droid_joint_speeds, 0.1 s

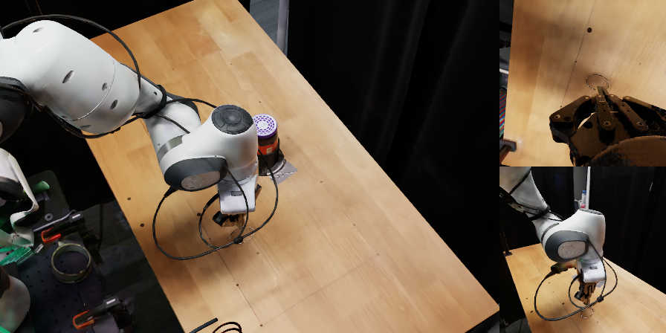R joints 2 19 -7 -132 2 152 60, 523 -55 70, 0 -3 -100, 92 39 -1, 0. Camera 295 -613 1157, 24 51 -83, 90 -43 -1

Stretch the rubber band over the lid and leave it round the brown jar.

[0.04, 0.00, -0.04, -0.01, 0.07, 0.01, -0.04, 1.00]
